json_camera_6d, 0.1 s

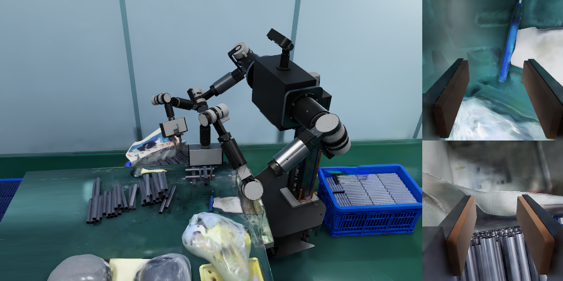R -184 42 2127, 23 96 16, -86 28 -42, 27. L -23 159 1587, 0 83 56, 100 -5 7, 36. Camera 1674, 0 -83 -56
{"right": {"position": [-0.184, 0.042, 2.127], "rotation": [0.446, 0.044, -0.894, -0.865, 0.278, -0.418], "gripper": 0.027}, "left": {"position": [-0.023, 0.159, 1.587], "rotation": [-0.088, -0.562, 0.822, 0.996, -0.051, 0.072], "gripper": 0.036}}

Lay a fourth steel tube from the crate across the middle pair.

{"right": {"position": [-0.206, 0.062, 2.187], "rotation": [0.500, 0.022, -0.866, -0.823, 0.322, -0.467], "gripper": 0.026}, "left": {"position": [-0.023, 0.159, 1.587], "rotation": [-0.087, -0.562, 0.823, 0.996, -0.050, 0.071], "gripper": 0.037}}
